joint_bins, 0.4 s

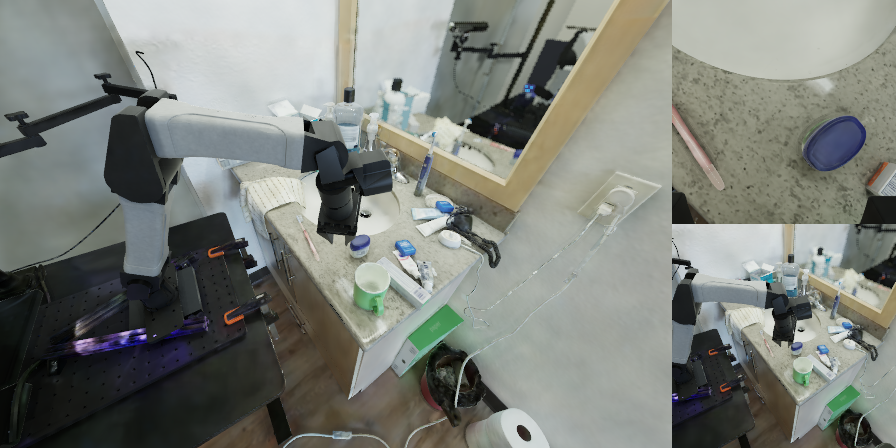R joints -24 117 107 -70 -23 -70, 396 -144 107, 31 29 -91, 74 -68 4, 31. Camera 196 -449 518, 38 61 -70, 85 -52 1

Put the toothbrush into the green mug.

169 124 115 123 162 122 105
